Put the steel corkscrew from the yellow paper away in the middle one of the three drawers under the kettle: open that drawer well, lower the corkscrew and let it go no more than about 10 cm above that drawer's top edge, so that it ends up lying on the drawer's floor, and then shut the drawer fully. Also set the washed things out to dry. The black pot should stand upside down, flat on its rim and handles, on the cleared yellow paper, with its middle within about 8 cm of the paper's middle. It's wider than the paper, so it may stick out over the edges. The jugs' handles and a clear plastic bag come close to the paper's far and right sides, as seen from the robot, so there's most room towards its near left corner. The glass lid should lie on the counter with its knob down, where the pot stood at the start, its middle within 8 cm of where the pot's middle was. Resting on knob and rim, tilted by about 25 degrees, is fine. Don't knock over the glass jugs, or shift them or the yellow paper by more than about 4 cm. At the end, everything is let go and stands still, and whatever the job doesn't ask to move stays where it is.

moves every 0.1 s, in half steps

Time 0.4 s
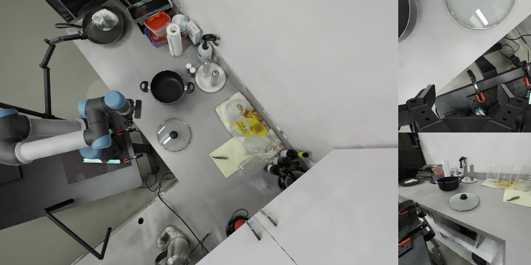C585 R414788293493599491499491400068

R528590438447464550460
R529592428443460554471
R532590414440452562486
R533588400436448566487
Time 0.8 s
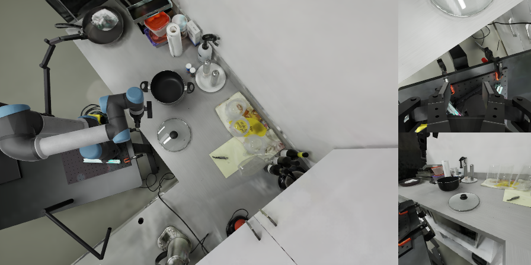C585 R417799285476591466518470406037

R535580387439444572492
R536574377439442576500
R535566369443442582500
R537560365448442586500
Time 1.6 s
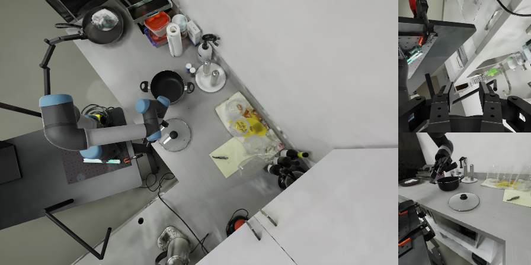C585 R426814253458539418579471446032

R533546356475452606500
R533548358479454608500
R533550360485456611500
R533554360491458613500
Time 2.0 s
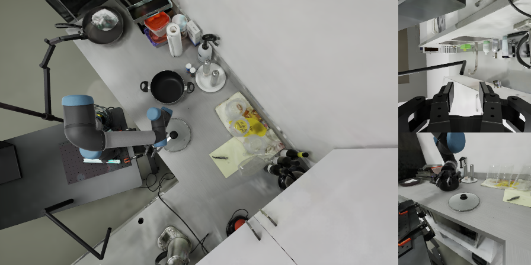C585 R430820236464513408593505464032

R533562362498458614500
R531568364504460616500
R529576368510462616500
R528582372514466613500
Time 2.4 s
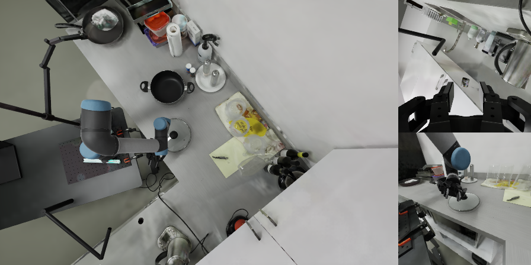C585 R435827219478499403585549480032

R526588378519468609500
R522594382525470605500
R519600389529472600500
R515606393532474596500
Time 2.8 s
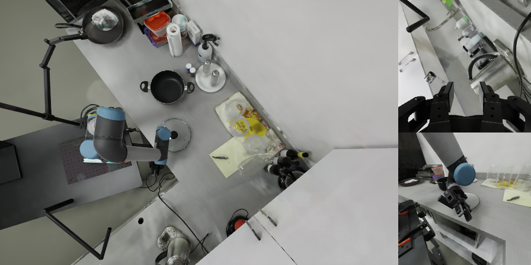C585 R439837205491501400558582495032

R509612399536474590500
R506614403540476584500
R500618412541476577500
R497622418545478573500
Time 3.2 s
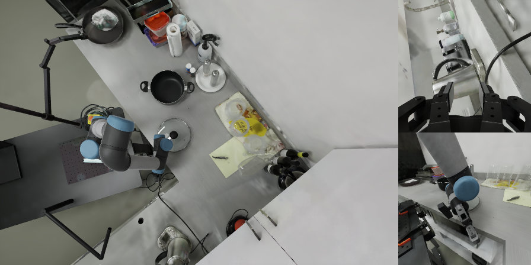C585 R440850193499514401525596513032

R491622426544478565500
R488620433544480559500
R489590453535486544500
R490562469524490528500
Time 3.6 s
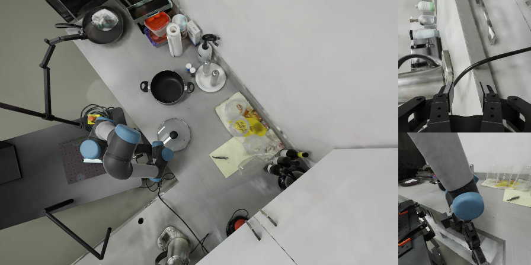C585 R440864185501531405500595531032

R493536484513494517500
R495520492507498508500
R496510496
R496506498
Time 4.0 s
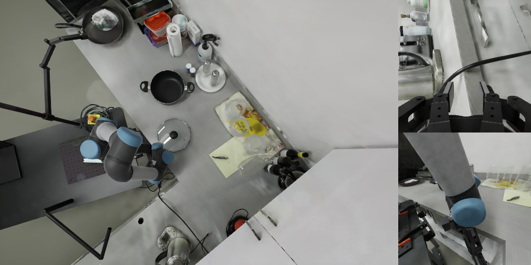C585 R439867183501535406495594535032

R496504500
hold
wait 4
R497528486511496509500
R494556472521492517500
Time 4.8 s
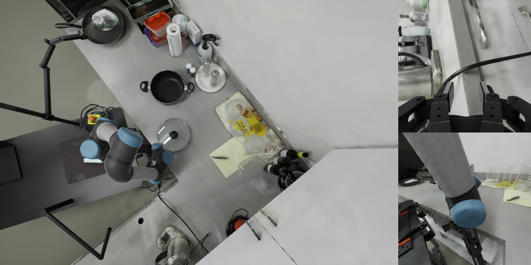C585 R439868183501536407494593536032

R494582462532490522500
R493598456538488524500
R493606456540486523500
R493608456541486521500
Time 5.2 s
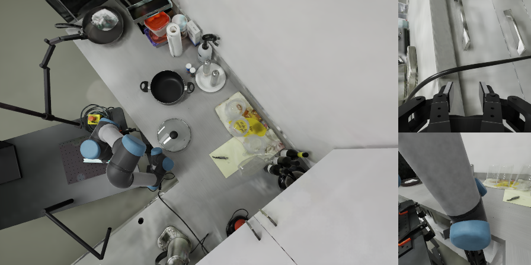C585 R438879178501549413483586549032

R493610458539486519500
R493612458537486518500
R491610458533488516500
R489608459529488514500
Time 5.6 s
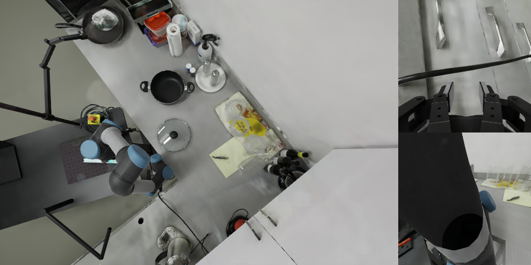C585 R437892173501563422474576560032

R487604457525490514500
R485602457521490513500
R483600457515492511500
R479600457511492511500
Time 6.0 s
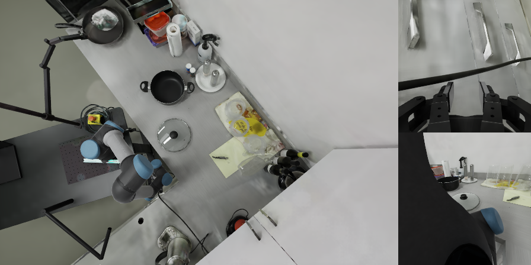C585 R435905168501569428467568566032

R471598458503498512500
R463596458497500512500
R455592461491506515500
R447588461489510515500
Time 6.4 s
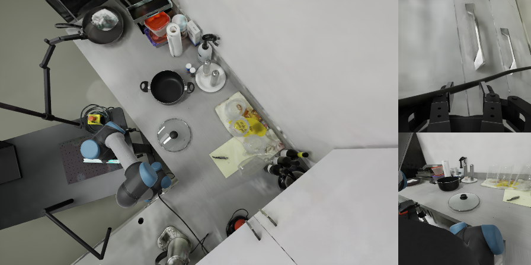C585 R430916163497569428464566565032

R442586466485514517500
R438584468483516519500
R436586472479518519500
R438586474477518522500
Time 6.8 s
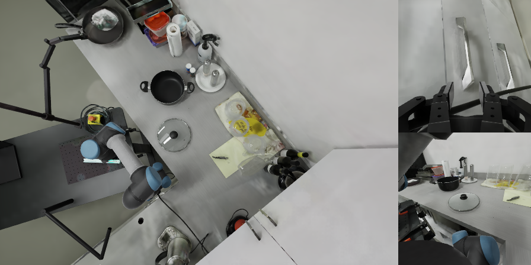C585 R423927160487564424463568563032

R440588476471520522500
R442590476465522522500
R453578483453526519500
R463568490441526516500
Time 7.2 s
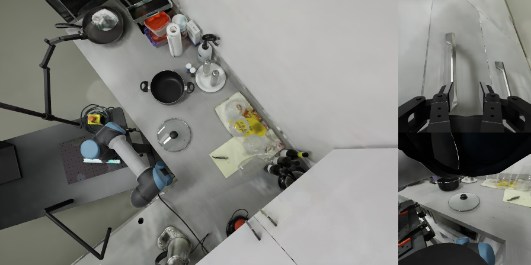C585 R416937157474550418462573557032

R480542493432528502500
R493522492429528489500
R507504486432524474500
R518494475437520464500
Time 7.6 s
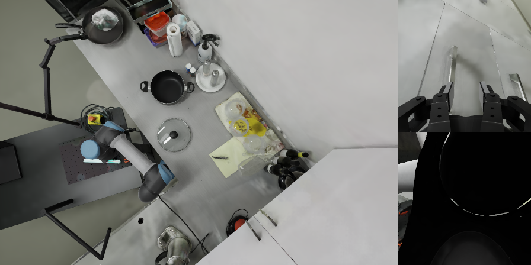C585 R415941155465526410470588537032

R526492468450512465500
R532494462460508471500
R533496460470504476500
R533498460477502481500
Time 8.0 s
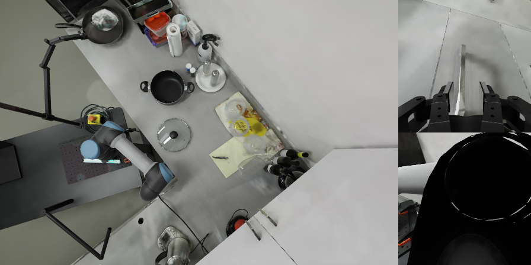C585 R418940151464514408483596521032

R532500462481500485500
R528500466485500489500
R520500475489500493500
R515500483494500494500
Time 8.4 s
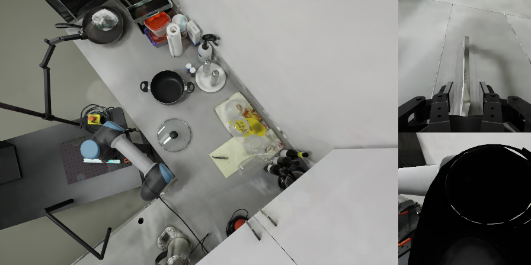C585 R421940147465510407488598515032

R509500489
R506500494
R502500496
hold
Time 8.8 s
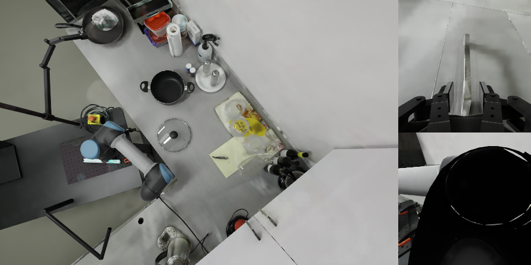C585 R422940146465509407489598514032

hold
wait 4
R500500500500500502487
R500500500500500502487
R500500500500500500487
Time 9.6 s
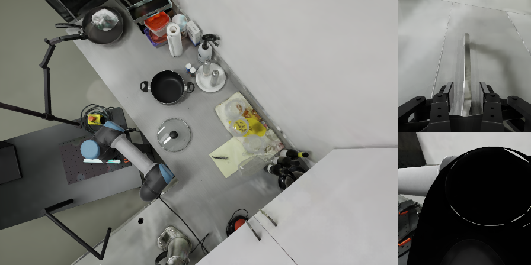C585 R422940146465509407489598514028

hold
R500500500500500500494
hold
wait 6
R500500500500500500494
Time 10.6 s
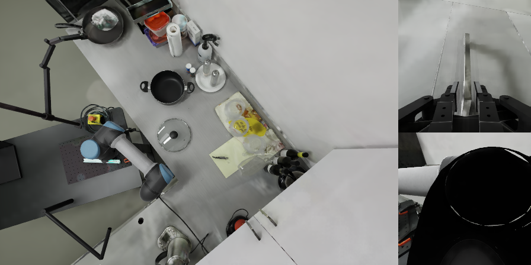C585 R422940146465509407489598514019

R500500500500500500494
R500500500500500500494
hold
hold
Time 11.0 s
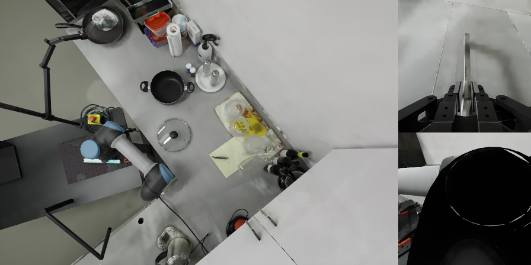C585 R422940146465509407489598514013

hold
hold
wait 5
R500500500500500500487
R500500500500500500487
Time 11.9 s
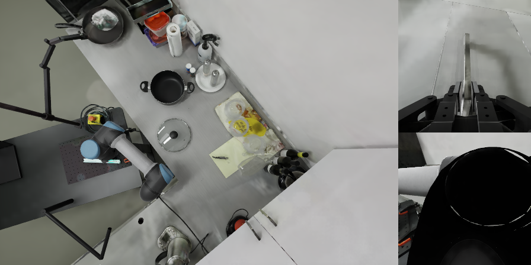C585 R422940146465509407489598514013

R500500500500500500487
hold
R500500500500500500489
R500500500500500500489
R500500500500500500489
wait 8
R498500504
R495500508502500502490
R487500517506500504490
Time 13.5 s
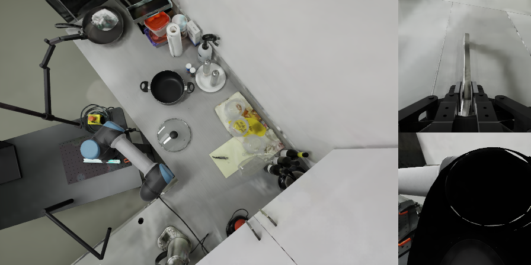C585 R422940146465509407489598514011

R480500525508500505490
R470500538513500509490
R463500549515500513490
R452500561517500515490
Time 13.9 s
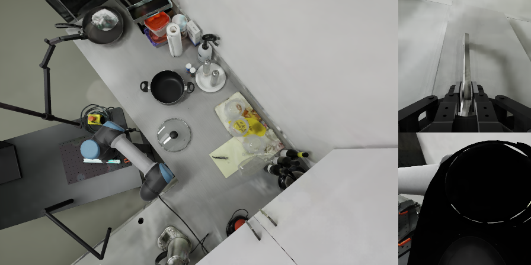C585 R419940150465512407486597518012

R444500570517500515490
R439500578517500513490
R435500582515500513490
R432500587511500509490
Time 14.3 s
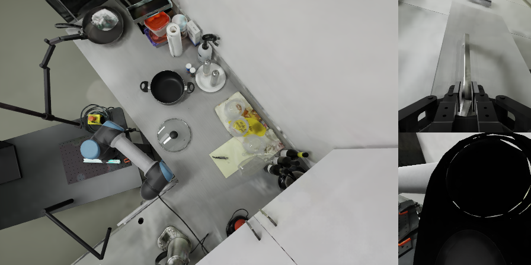C585 R412940158464516408482595524013

R430500589507498508490
R430502589
R430502589
R437502578500500500490
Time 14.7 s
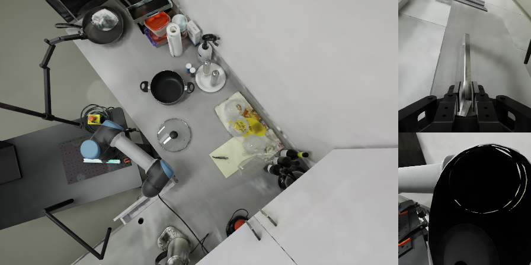C585 R405940168464517408480595525013

R446502568
R461502549
R474502532
R485502519
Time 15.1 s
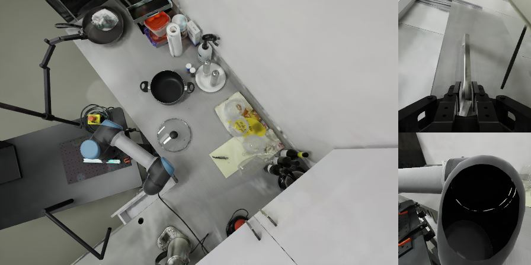C585 R400940174463517408481595525013

R491502513
R495502508
R494502506
R496502506
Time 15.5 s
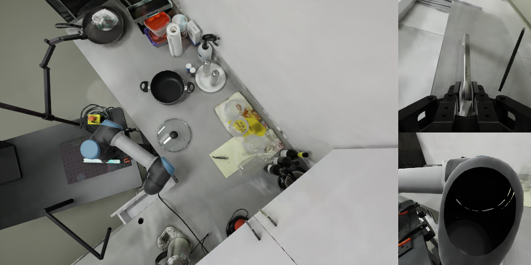C585 R399940175463517408481595525013

R496502506
R496502504
R485500517504500506515
R474498528507500508515
R466490528513504515515
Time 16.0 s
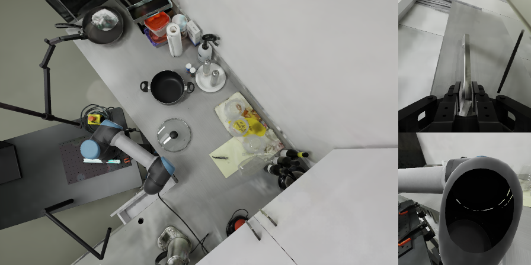C585 R398940176463517409480594526014

R459484523520508523515
R461480513524512528513
R466478502526514530500
R475476492528514532500
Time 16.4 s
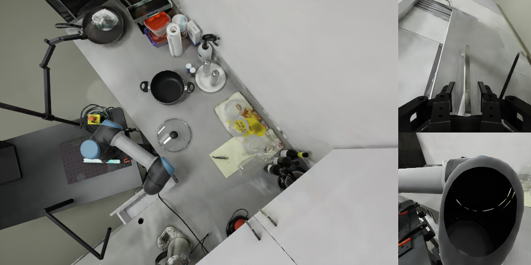C585 R393938178457521412471589535028

R481474487528514532500
R485472487530512532500
R487470487534512532500
R489472493538512530500
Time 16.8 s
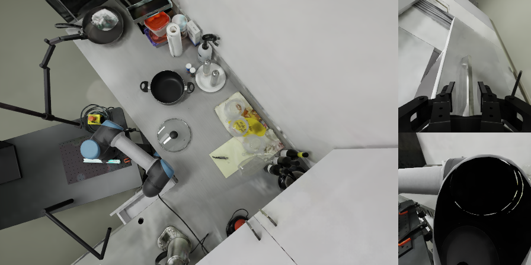C585 R391935177449526418462579548028

R490472499544512529500
R491482513554512523500
R492492525561514518500
R499516542568518503500
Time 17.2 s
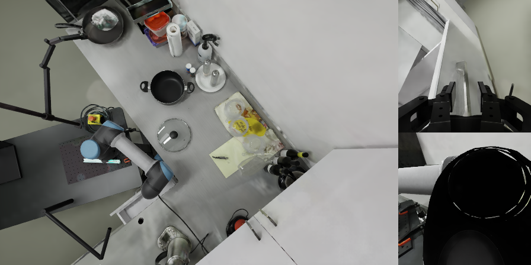C585 R389933178442537427457562565028

R504538556571522489500
R516552565573528475500
R527560570572532463500
R545546573569526455500
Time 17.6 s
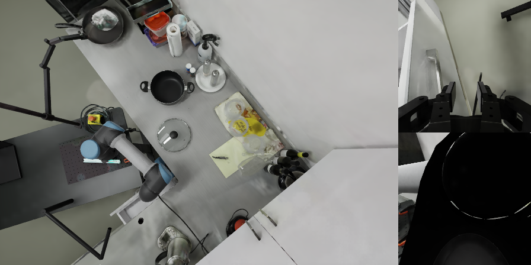C585 R391939185440560448469542585028

R559532576567520449500
R573502571559506450500
R580480565553494452500
R586458550541484455500
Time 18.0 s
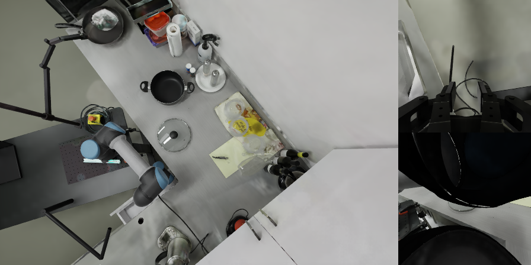C585 R398941193452582469480524595028

R587444540533478460500
R588436528526474462500
R587430518520472465500
R587428510516470469500
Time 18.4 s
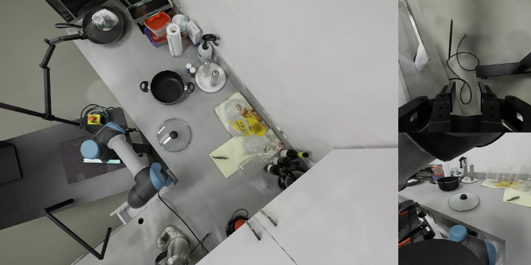C585 R409934197469592476473516595028

R589426506512470471500
R588424502510468475500
R588424500507468480500
R586422498507466484500
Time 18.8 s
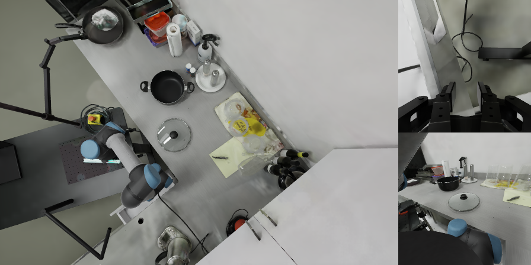C585 R419926197482596477463515592028

R582420497505466486500
R580416495505464488500
R578412495503464490500
R576406493504464494500
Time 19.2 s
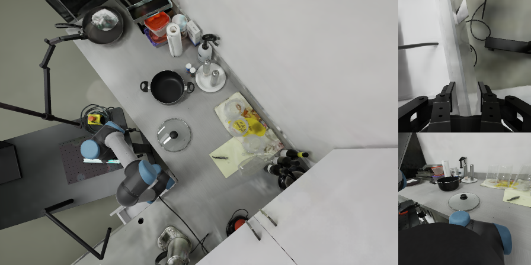C585 R428916197490597477451516586028

R574402493502462496500
R572394491500462498500
R569388489498460498500
R569384487498458498500
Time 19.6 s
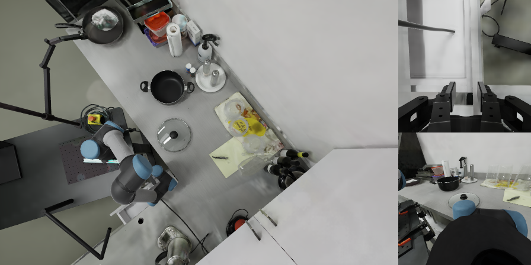C585 R437904195495597476439516577028

R571382487496456500500
R577382487496454502500
R581382489496450502500
R582386491496450504500
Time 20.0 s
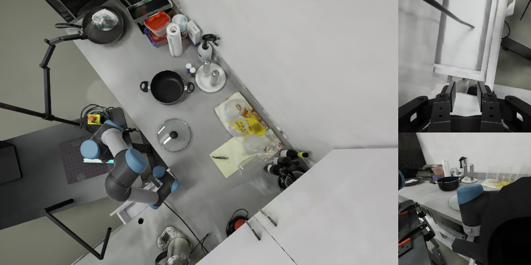C585 R445890193499597474425516564028

R582390493496450504500
R578396495496452502500
R578400497496454502500
R558424500498464500500
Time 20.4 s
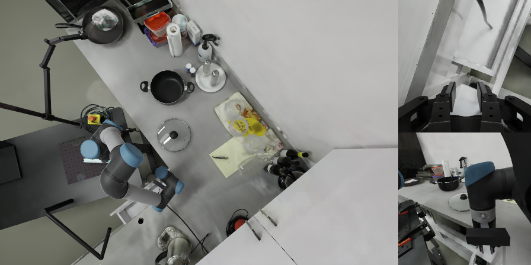C585 R454878192503596473414516548028

R540446501498476500500
R524468502500486500500
R514482503500492500500
R508490503
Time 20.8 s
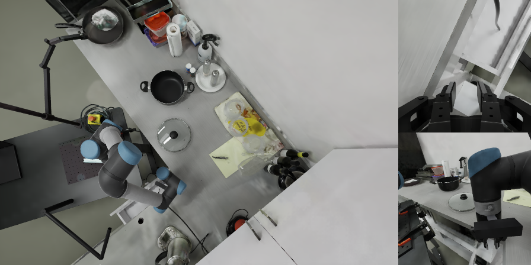C585 R458874192504596473410516541028

R506492502
R504494502
R504496502
hold
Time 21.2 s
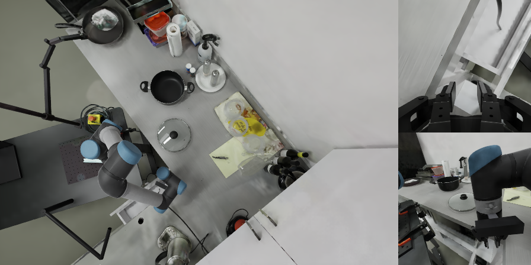C585 R458873193505596473410516540028

hold
hold
hold
hold
R516482499498490500517
